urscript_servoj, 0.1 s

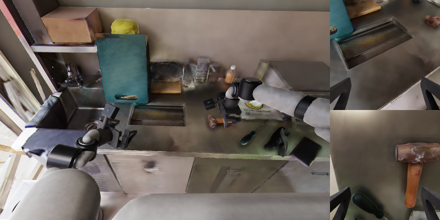R joints -41 37 -50 -81 -26 27 -72, 557 -216 106, 0 0 -100, 100 1 0, 89. L joints 35 44 22 -142 28 34 -30, 459 207 164, 71 -51 -48, -57 -82 3, 89. Torso joints 720. Base. Camera 65 63 660, 70 -1 -71, -1 -100 1
servoj([-0.7226, 0.6415, -0.8770, -1.4222, -0.4559, 0.4794, -1.2566]) # right
rq_move(3) # right
servoj([0.6177, 0.7740, 0.3910, -2.4853, 0.4870, 0.5997, -0.5232]) # left
rq_move(2) # left
set_torso([0.720])
set_base([0.000, 0.000, 0.0000])

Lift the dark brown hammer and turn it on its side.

set_base([0.010, 0.000, 0.0000])
